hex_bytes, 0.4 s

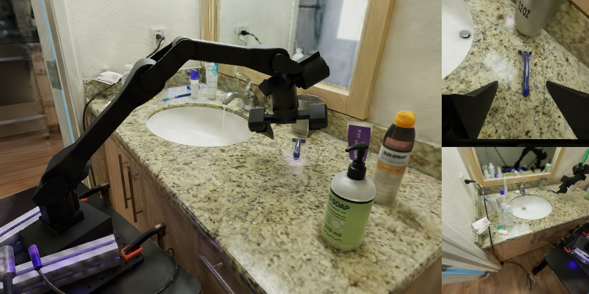R 186 318 730, 29 84 46, 95 -18 -27, 86. Camera 376, 1 44 90, 100 -1 0

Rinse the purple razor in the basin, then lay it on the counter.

7BF81882380A8017F8000
